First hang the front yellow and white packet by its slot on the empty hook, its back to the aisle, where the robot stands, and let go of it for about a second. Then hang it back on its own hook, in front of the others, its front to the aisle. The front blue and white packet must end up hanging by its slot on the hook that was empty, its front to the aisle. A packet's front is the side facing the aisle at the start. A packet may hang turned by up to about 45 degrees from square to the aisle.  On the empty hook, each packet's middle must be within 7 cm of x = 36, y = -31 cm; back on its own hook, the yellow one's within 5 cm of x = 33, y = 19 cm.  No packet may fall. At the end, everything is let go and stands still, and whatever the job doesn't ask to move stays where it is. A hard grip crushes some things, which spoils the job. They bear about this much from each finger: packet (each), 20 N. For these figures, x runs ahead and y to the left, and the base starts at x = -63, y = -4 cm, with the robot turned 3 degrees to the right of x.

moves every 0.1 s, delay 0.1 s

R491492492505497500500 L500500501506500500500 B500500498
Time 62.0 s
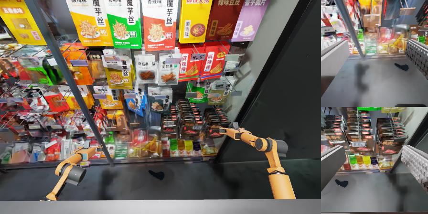C546 R600693393500567575600499500073e605651253 L401711371499570572600500501072e398653233 E500545

R478484482509494501500 L503499502513500500500
R481489484507495501500 L503500500510500500500
R481491483506494501494 L504499500510501500500
R476484481509493501494 L503498502513501500500
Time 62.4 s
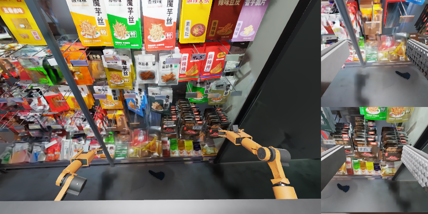C546 R595686388495558581600499507073e607651244 L401711371499559581600500501072e403653227 E500545

R481489483507495501500 L504499500510501499500
R481489483507495502500 L503499501511500499500
R477485480509493502500 L503499501514500500500
R482489484507495502500 L504498501510500500500
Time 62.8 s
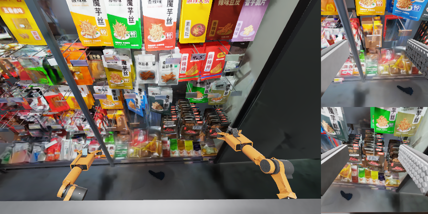C546 R587679382487546588599499515067e612651233 L400710372499543590600500502072e411652223 E500545

R482490483506495502495 L505497502510500500500
R477484480509493502495 L503498502513501500500
R482489484507494502500 L504498502511501499500
R482489484506495503500 L504496502511500499500
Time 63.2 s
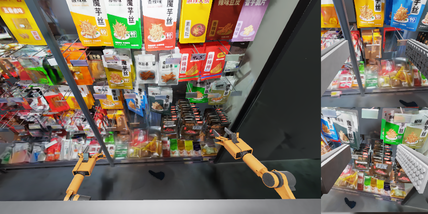C546 R578674373477534591597499525062e621648224 L400711371499527596600501501072e421652226 E500545

R477483481509493503500 L504497502514500499500
R481488484507494502500 L504497502511500499500
R482489484507495503495 L502497503510500500500
R478484481509494504495 L504497502513501500500
